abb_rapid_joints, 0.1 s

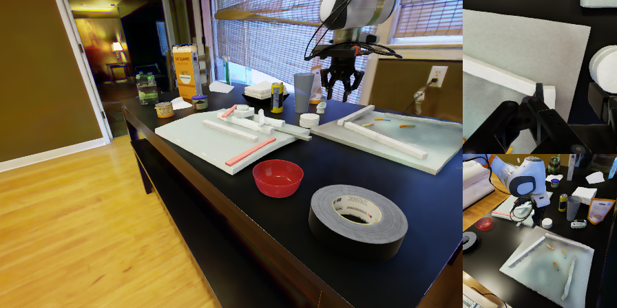R joints -9 33 -17 -108 14 142 54, 580 -278 130, 2 -2 -100, 100 3 2, 52. Camera 180 503 337, 71 -53 -46, -62 -78 -6
MoveAbsJ [-9.2,33.1,-17.4,-108.1,13.7,142.1,54.2], vmax, fine, tool0;
g_MoveTo 51.6;

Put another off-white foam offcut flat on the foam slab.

MoveAbsJ [-13.9,38.5,-17.2,-99.5,14.3,137.5,50.7], vmax, fine, tool0;
